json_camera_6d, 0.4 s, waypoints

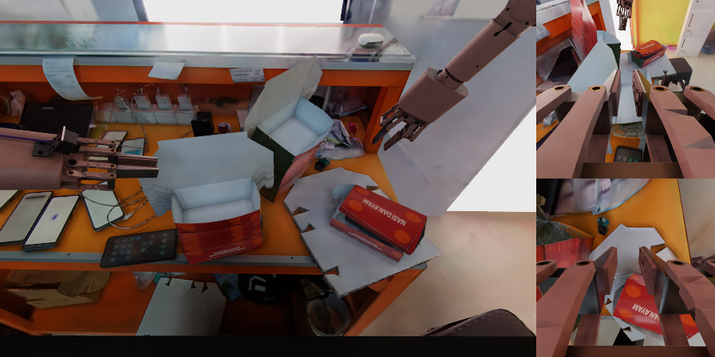R 287 -93 638, -28 48 83, 90 43 5, 24. L -199 -19 422, 83 4 55, 32 77 -55, 14. Base. Head 0 46. Camera 575, 0 -69 -72
{"right": {"position": [0.287, -0.093, 0.638], "rotation": [0.334, -0.766, 0.549, 0.902, 0.429, 0.051], "gripper": 0.024}, "left": {"position": [-0.199, -0.019, 0.422], "rotation": [0.450, -0.633, -0.630, 0.321, 0.773, -0.548], "gripper": 0.014}, "base": [0.000, 0.000, 0.000], "head": [-0.001, 0.798]}

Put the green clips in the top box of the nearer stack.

{"right": {"position": [0.279, -0.107, 0.652], "rotation": [0.452, -0.705, 0.546, 0.847, 0.531, -0.016], "gripper": 0.034}, "left": {"position": [-0.242, -0.030, 0.428], "rotation": [0.396, -0.565, -0.724, 0.248, 0.825, -0.508], "gripper": 0.023}, "base": [0.000, 0.000, 0.000], "head": [0.000, 0.797]}
